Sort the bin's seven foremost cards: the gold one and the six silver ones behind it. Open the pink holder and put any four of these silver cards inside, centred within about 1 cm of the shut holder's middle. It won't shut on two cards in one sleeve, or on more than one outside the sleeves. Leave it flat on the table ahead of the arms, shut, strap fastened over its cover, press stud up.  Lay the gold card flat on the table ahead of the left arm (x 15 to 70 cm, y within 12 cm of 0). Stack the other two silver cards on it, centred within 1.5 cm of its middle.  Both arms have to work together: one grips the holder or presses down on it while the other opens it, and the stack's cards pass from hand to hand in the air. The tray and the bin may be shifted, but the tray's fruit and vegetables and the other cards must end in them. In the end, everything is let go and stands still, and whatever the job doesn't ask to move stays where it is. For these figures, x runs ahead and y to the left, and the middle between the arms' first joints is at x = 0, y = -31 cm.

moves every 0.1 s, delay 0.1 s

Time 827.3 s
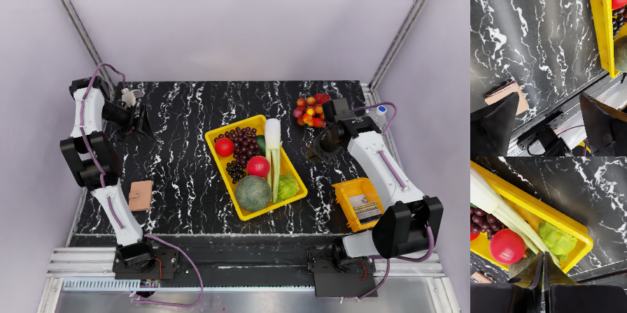C560 R561699366494593536568530433000 L425701385557581510582444489071

R564518478495519492500 L503499500
R552514481496516493500
R542511484496513494500
R539510485497513495500
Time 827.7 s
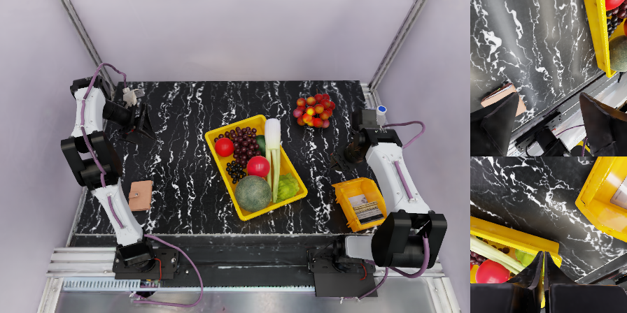C560 R580704360506595531553524418000 L426701385559580510581442489071

R544514483496516495500
R549519481495518494500
R544521485496516494500
R536521490497512494500
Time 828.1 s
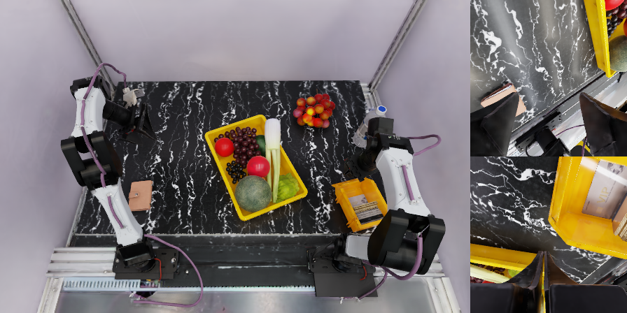C560 R592709355512596524537518409000 L426701385559580510581442489071

R527520494498508495500
R523520496498506495500
R520518497498505496500
R518518497497504496500
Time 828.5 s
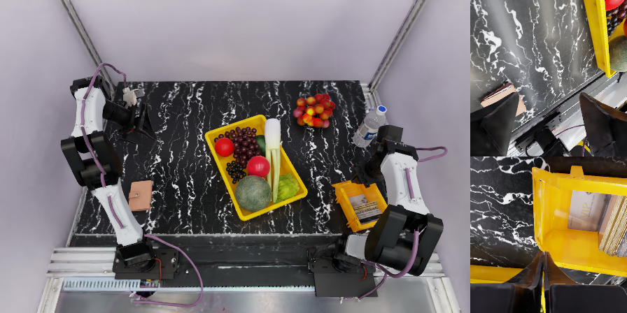C560 R598714352516596521529516406000 L426701385559580510581442489071

R514512498498503496500
R512508498498502496500
R509504499498501496500
R509504498498501497500
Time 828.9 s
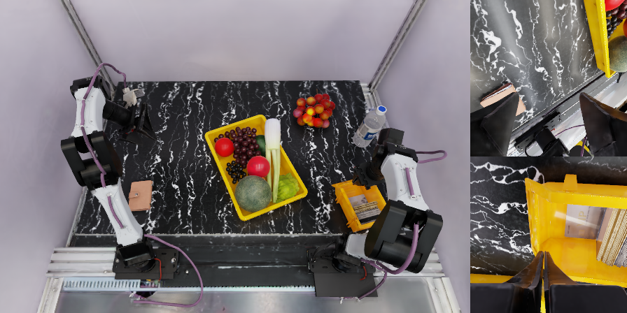C560 R600717352517596520526516405000 L426701385559580510581442489071

R508504497498501497500
R508503497498501497500
R506503497498500497500
R504503498
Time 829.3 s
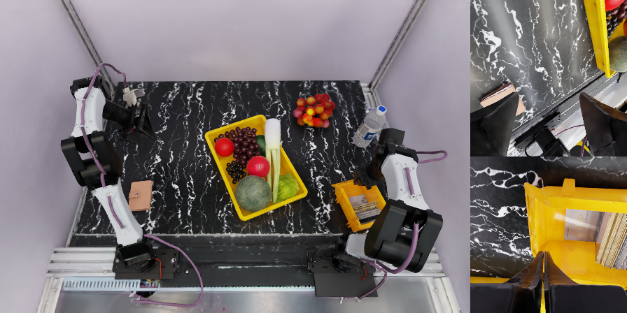C560 R601717352519596520526515405000 L426701385559580510581442489071

R502502498
hold
hold
hold
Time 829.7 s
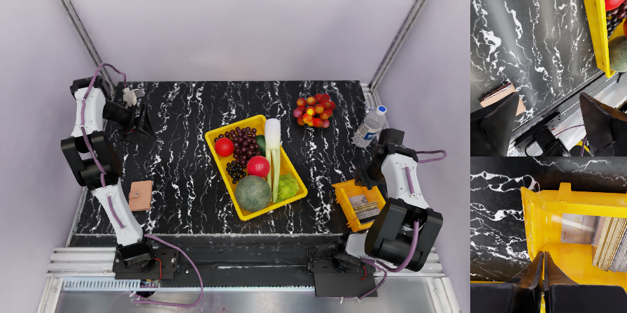C560 R602718352520596519527513404000 L426701385559580510581442489071

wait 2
R500507500501500501500
R500515501503500501500
R500523502504501501500
R500526505506500502500
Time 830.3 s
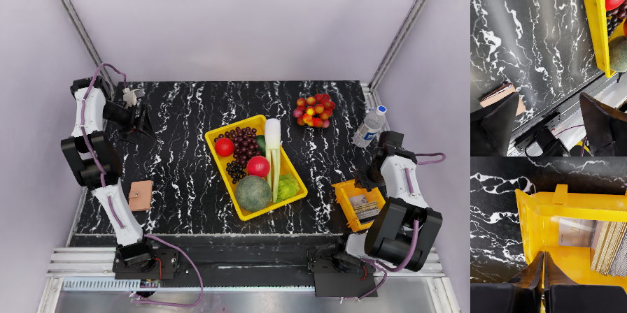C560 R602723350520596517526512404000 L426701385559580510581442489071

R501524510508500502500
R501524513509500502500
R498517517508499502500
R496510521507498502500
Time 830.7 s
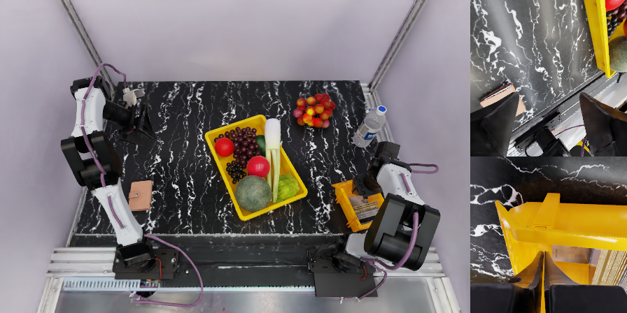C560 R603731349520596519524514404000 L426701385559580510581442489071

R495502524507498502500
R493499524506498502500
R491497524505498502500
R490495525505498502500
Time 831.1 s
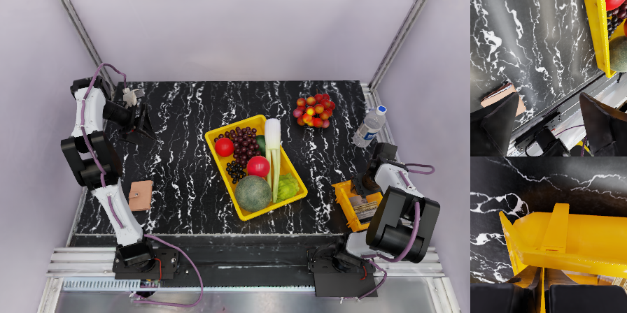C560 R603734352520596521525516405000 L426701385559580510581442489071

R492493527505499502500
R494490530506500502500
R494490531506500502500
R494490530506500501500
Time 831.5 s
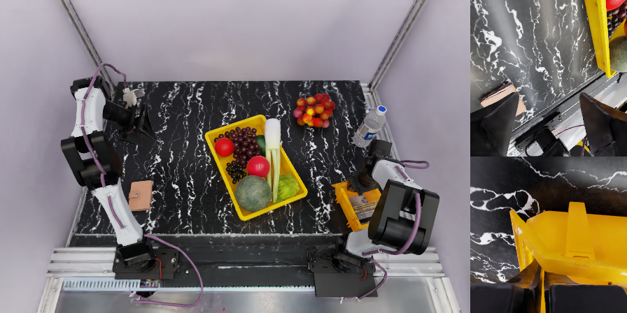C560 R602735355519596521527515405000 L426701385559580510581442489071

R493491531506500501500
R492490532507501501500
R493490533507501501500
R493490534507501501500
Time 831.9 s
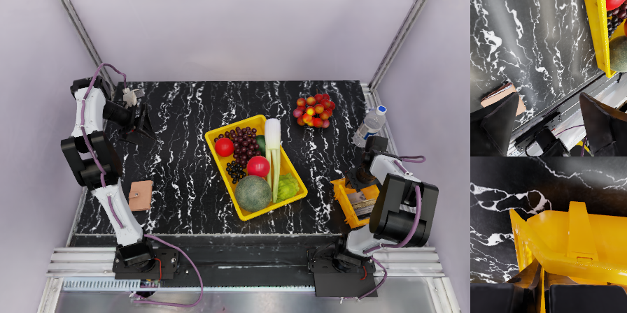C560 R600735358519596520528514405000 L426701385559580510581442489071

R493490534507501502500
R493491534507501502500
R494490530508501501500
R494490526508501501500
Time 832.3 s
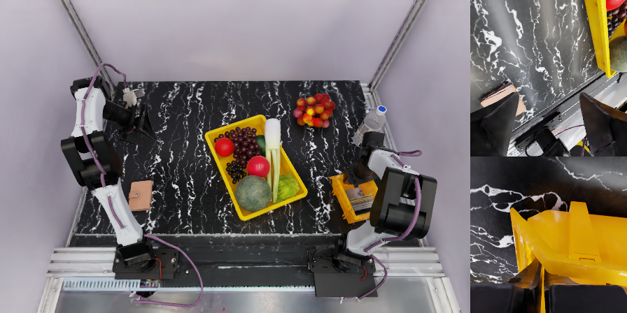C560 R600735362519596519528513405000 L426701385559580510581442489071

R495490523508501501500
R495490523508501502500
R497490518508501501500
R498490514508501501500
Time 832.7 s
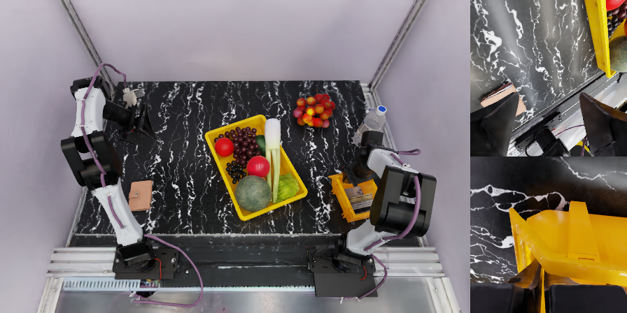C560 R599735362519596519528514405000 L426701385559580510581442489071

R500490509507501501500
R500490504507500501500
R501488500501500500514
R500487497496500499510
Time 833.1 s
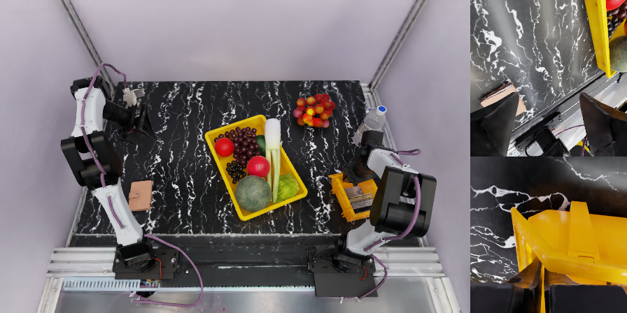C560 R600735363519596521527515405000 L426701385559580510581442489071

R500488492490500498519
R501486493487500497509
R501490488484501496516
R499492485483501496510
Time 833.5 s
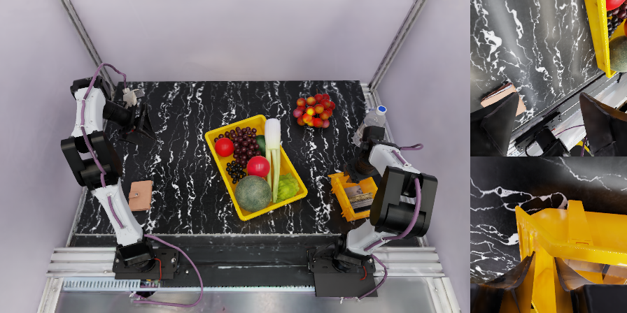C560 R601731363522597514528508404021 L426701385559580510581442489071

R499492484484501496513
R499491486486501497507
R500492487487501497509
R500493487488501497505
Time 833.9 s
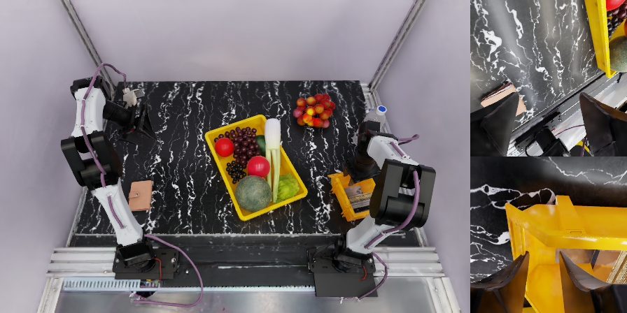C560 R601730361524597503528496404035 L426701385559580510581442489071

R500494488490501498500
R500495490493501498500
R500495492495501499500
R499496493496501499500
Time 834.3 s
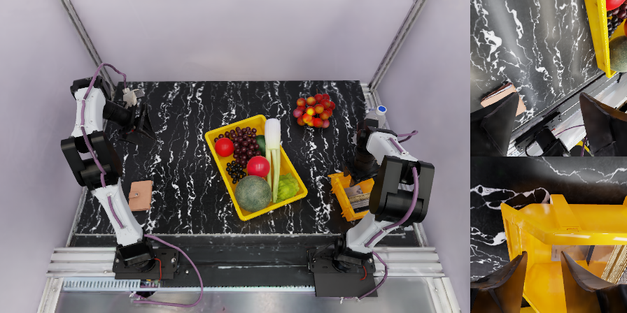C560 R601730360525597499528492404038 L426701385559580510581442489071

R499496494496501499500
R499496494496501499500
R499496495497500499500
R500497496
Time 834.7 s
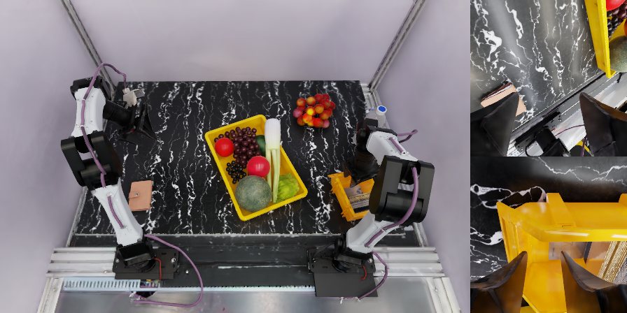C560 R601729359526597497527490404038 L426701385559580510581442489071

R500499497
hold
hold
hold
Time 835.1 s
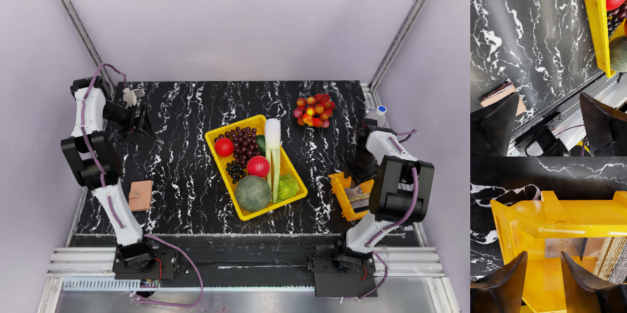C560 R601729358526596495527487405038 L426701385559580510581442489071

R500499502
R500499502
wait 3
R501503498501501500500
R503507494502502501500
R504510491503502501500
R504513487503503501500
R504512486504503501500
R504510490505503501500
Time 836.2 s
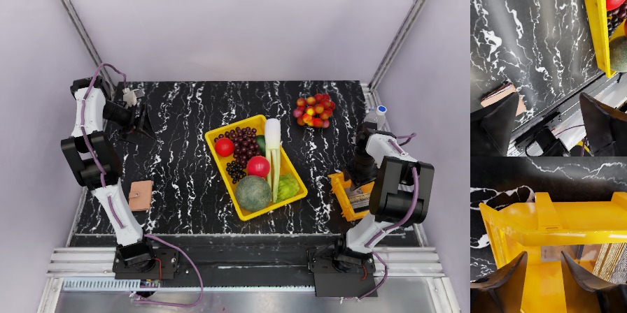C560 R601731356526596495526487404038 L426701385559580510581442489071

R503510494504502501500
R502510496503501502500
R501509497503501502500
R500507496
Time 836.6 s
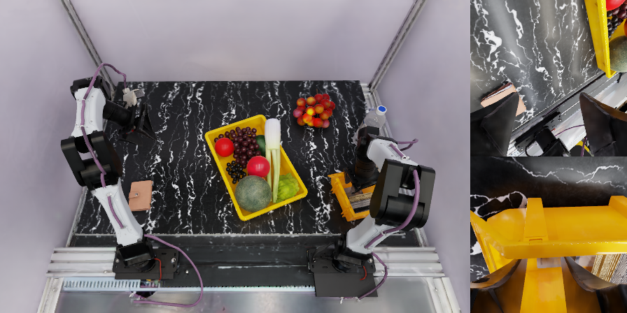C560 R602733355527596497524490403038 L426701385559580510581442489071

R499508495
R499508495
R498509495
R498510494
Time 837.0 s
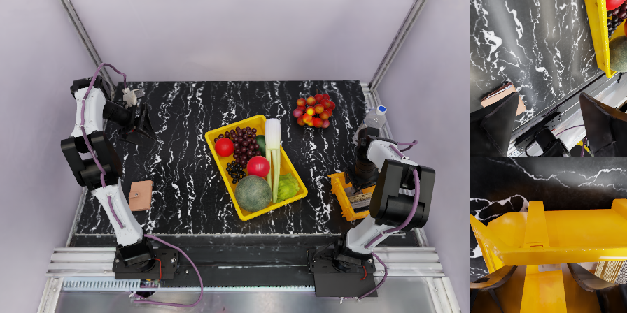C560 R602734355527596498524491403038 L426701385559580510581442489071

R498510494
R498511494
R498510494
R498509494
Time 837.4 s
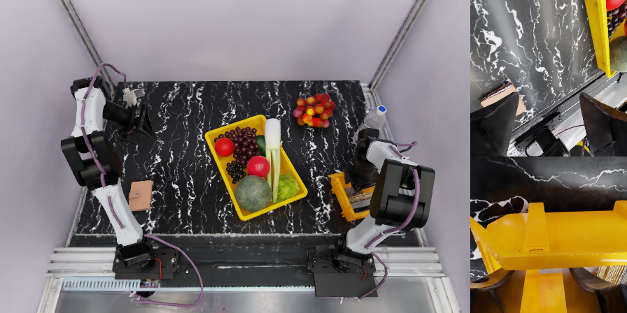C560 R602735355527596499524492403038 L426701385559580510581442489071

R498508493499500503500
R498508492499500503500
R498507493499500503500
R498504497
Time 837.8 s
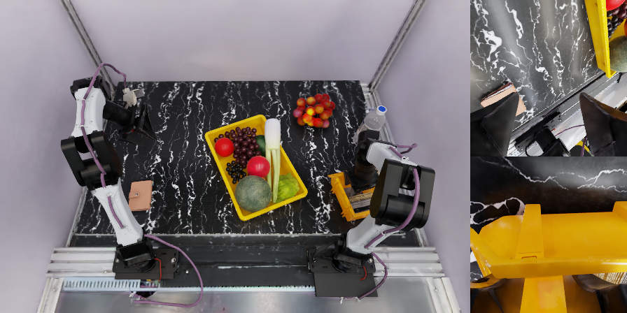C560 R602736354527596498523492403038 L426701385559580510581442489071

R499502499
R499502499
hold
hold
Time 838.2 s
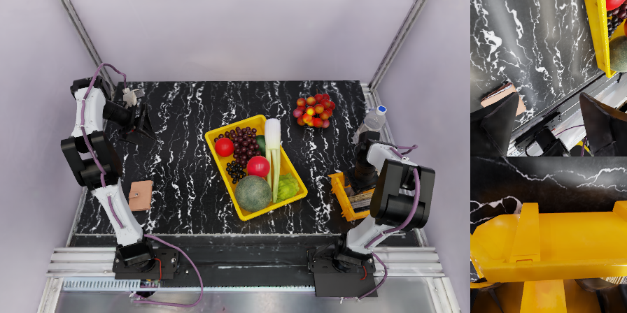C560 R602736354525597498524492403038 L426701385559580510581442489071

hold
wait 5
R499501499500500500494
R499502499500500500494
R500502499500501500491
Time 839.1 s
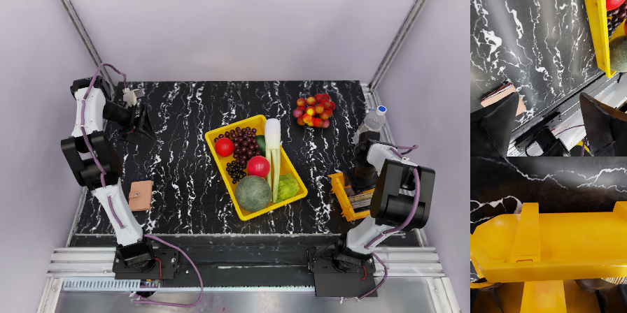C560 R602736354525597498525492403035 L426701385559580510581442489071

R499502501500501500494
R500501499500501500494
R500501497500501500495
R501500495500501500495
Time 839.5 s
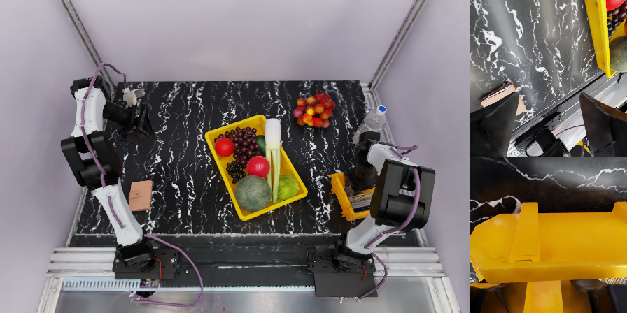C560 R602736354525597498525492404031 L426701385559580510581442489071

R501500493
R502499491499501500505
R502499488
R502498487496500499500
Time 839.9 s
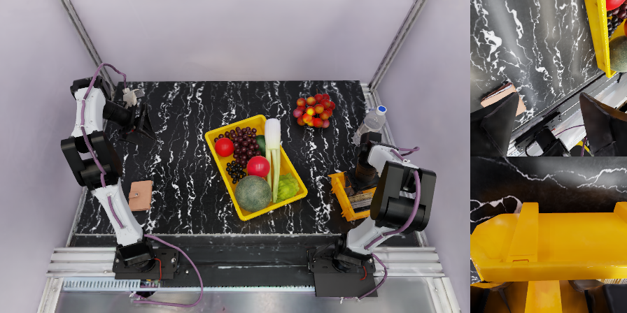C560 R602736354524597501524495403029 L426701385559580510581442489071

R503496485495500498500
R503494484493500498505
R503493482492500497500
R503490480491500497504
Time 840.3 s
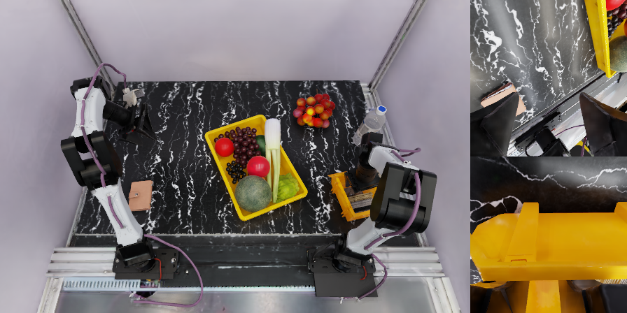C560 R602736354524597502524496403026 L426701385559580510581442489071

R504488479490500497500
R504486478490500497504
R505484479491500496500
R506482482493499496504
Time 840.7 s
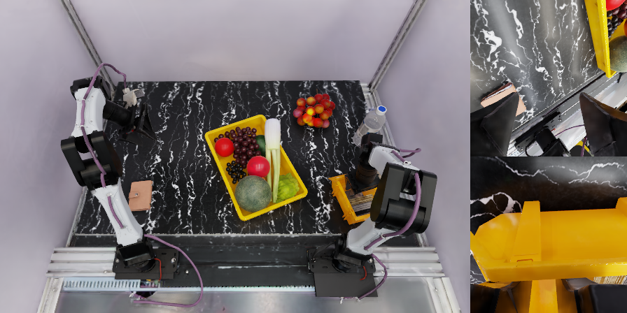C560 R602736351523597498524493403021 L426701385559580510581442489071

R506481484494499496500
R507481485495499495504
R507481485495499495500
R507482484495499495500
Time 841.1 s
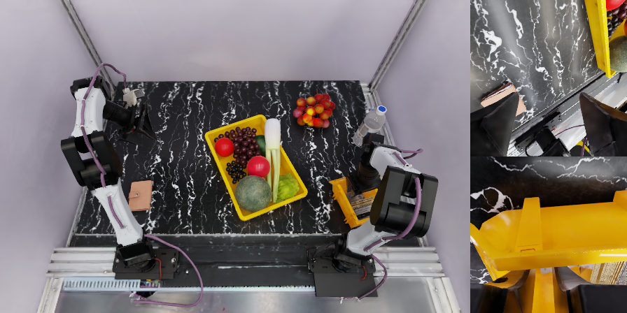C560 R602734349523597497523492403015 L426701385559580510581442489071

R508483483494499496500
R508485482494499496500
R508487484495499496500
R507488488497498495500
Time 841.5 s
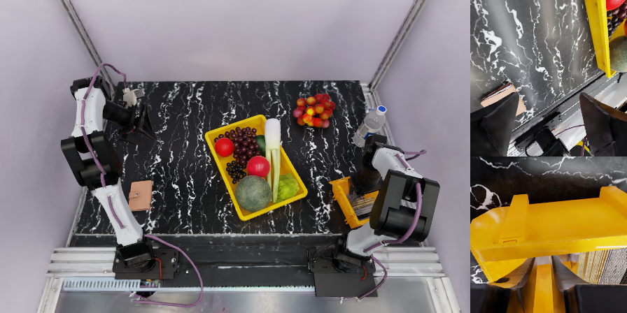C560 R602732346522597495523489403014 L426701385559580510581442489071

R507489489498498495500
R506491489497499495500
R506492489497499496500
R506493491497499496500
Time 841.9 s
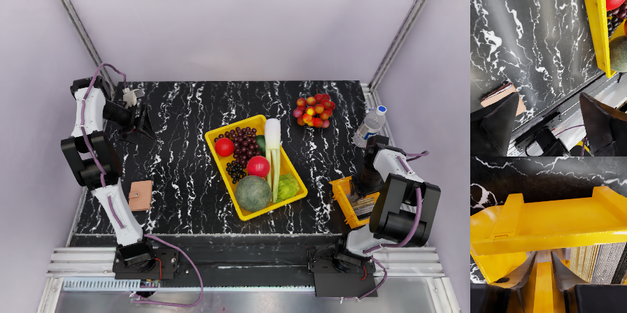C560 R603731345523597495523490403014 L426701385559580510581442489071

R506493491497499496500
R505492492497499496500
R505492493498499496500
R505492493498499496500
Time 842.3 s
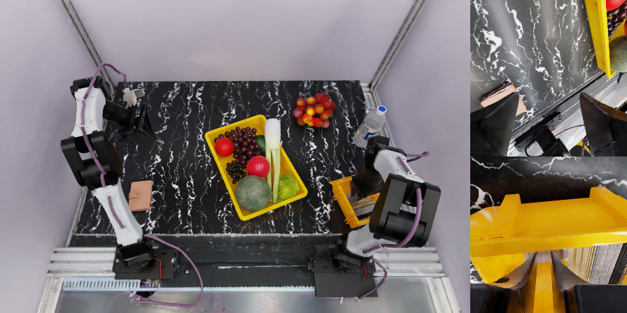C560 R603731344523597495523489403014 L426701385559580510581442489071

R505492493498499496500
R504493494498499496500
R503496496498500497500
R502498498
